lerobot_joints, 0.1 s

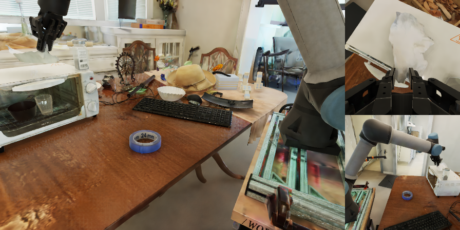R joints -180 -54 70 -130 -85 -10, 817 153 303, 40 8 -91, 19 -98 -1, 24. Camera 241 653 388, 26 -87 -42, -95 -31 6
{"j1.pos": -180.1, "j2.pos": -54.0, "j3.pos": 70.4, "j4.pos": -130.3, "j5.pos": -85.2, "j6.pos": -9.8, "grip.pos": 28}

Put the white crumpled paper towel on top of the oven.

{"j1.pos": -182.1, "j2.pos": -46.7, "j3.pos": 61.9, "j4.pos": -128.3, "j5.pos": -80.5, "j6.pos": -20.3, "grip.pos": 0}
